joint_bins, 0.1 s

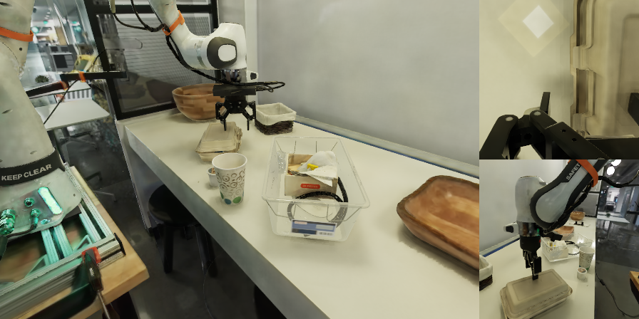R joints -12 28 10 -116 -10 143 -38, 597 -19 82, -1 0 -100, -68 73 0, 81. Camera 28 -699 410, 57 68 -46, 75 -66 -5

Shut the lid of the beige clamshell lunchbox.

128 128 127 128 128 128 128 230
